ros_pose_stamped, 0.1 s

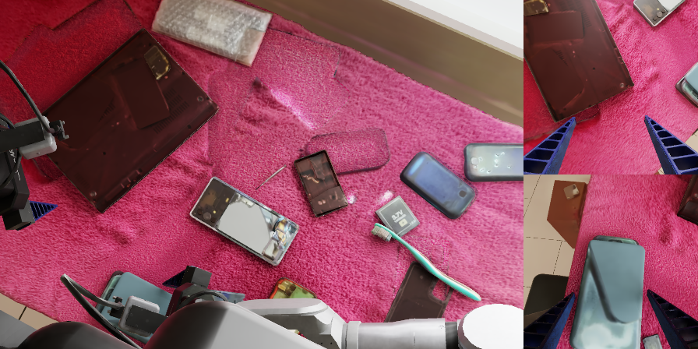R 111 148 29, -9 61 -78, 99 15 0, 95. L 215 368 111, 30 -30 -90, -70 -71 0, 89. Camera 136 -9 1121, 21 10 -97, 44 -90 0
right_pose: {position: {x: 0.1110, y: 0.1479, z: 0.0285}, orientation: {x: -0.614, y: -0.717, z: -0.215, w: 0.248}}
right_gripper: {position: 0.0950}
left_pose: {position: {x: 0.2154, y: 0.3682, z: 0.1113}, orientation: {x: 0.902, y: -0.371, z: 0.203, w: 0.085}}
left_gripper: {position: 0.0886}

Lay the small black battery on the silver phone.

right_pose: {position: {x: 0.1094, y: 0.1487, z: 0.0279}, orientation: {x: -0.614, y: -0.717, z: -0.214, w: 0.249}}
right_gripper: {position: 0.0955}
left_pose: {position: {x: 0.2154, y: 0.3682, z: 0.1112}, orientation: {x: 0.902, y: -0.371, z: 0.203, w: 0.085}}
left_gripper: {position: 0.0894}
